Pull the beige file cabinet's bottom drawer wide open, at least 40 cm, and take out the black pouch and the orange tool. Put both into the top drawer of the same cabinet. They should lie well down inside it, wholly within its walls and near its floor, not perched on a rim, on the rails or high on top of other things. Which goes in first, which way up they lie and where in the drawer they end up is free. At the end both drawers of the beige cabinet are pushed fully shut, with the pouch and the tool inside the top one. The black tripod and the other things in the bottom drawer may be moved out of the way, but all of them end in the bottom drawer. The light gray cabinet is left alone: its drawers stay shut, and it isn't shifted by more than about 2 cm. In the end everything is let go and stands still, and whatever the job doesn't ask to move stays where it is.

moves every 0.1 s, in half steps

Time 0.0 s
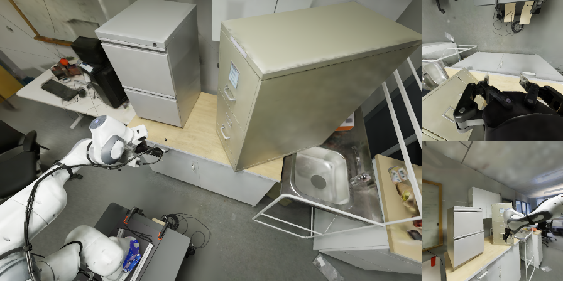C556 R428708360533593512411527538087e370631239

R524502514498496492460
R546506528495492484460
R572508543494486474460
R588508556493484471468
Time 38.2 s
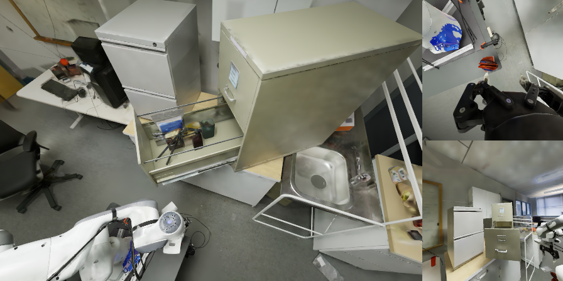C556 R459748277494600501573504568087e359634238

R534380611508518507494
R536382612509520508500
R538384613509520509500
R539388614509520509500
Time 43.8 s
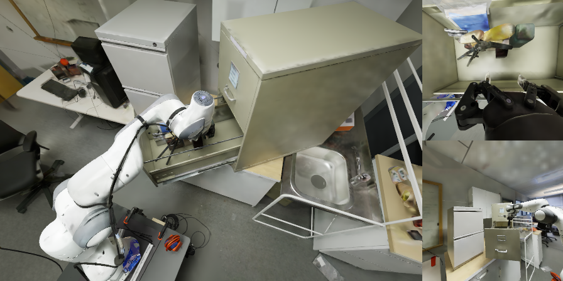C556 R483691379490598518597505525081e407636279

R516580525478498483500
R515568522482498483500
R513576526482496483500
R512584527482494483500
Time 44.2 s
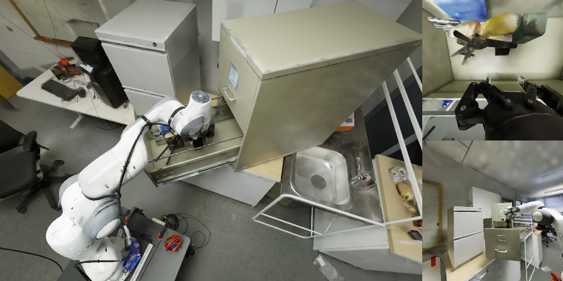C556 R484702381494599508596503528081e409638284

R512572523485496485500
R508576527489496487500
R507580529491498488500
R505578532497498489500
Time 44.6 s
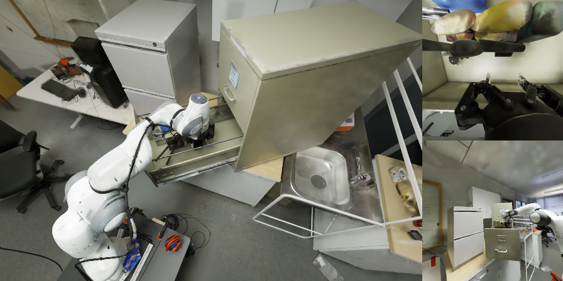C556 R484713384496600503595503530081e410640287

R500576537502500492500
R497564542512500495500
R492552546517502498500
R493532537516502500500
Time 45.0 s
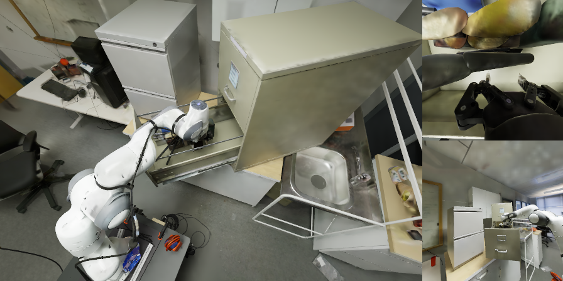C556 R483722389496600507595502530081e411641289

R490522538518500501500
R490516538520500502500
R491514536518498501500
R491510532518496501500
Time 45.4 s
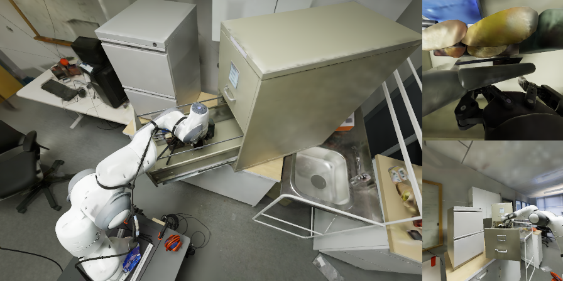C556 R481725394494599514596502528081e411641289

R493506528516496500500
R493504526516496500500
R494504524514496499500
R493502521514496499500
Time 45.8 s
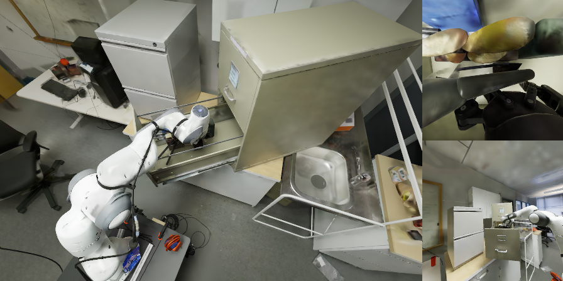C556 R480725397492598520596502528081e411641289

R493502521514496499500
R495500518513496498500
R496500511508496498500
R496500507506496497500
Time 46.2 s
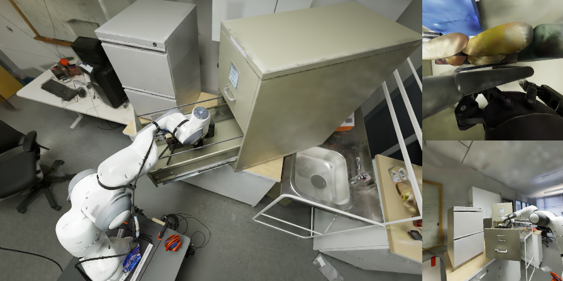C556 R480725399490597524596503528081e412641288

R497500505505496496460
R497500505505496496460
R497500505505496496460
R496500503505496496460
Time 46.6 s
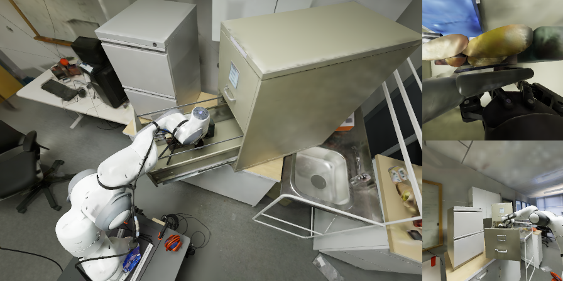C556 R480725400491596525596501529054e411641288

R497500498502498497460
R497504496501498498460
R497504496500500500460
R499504497500500500460
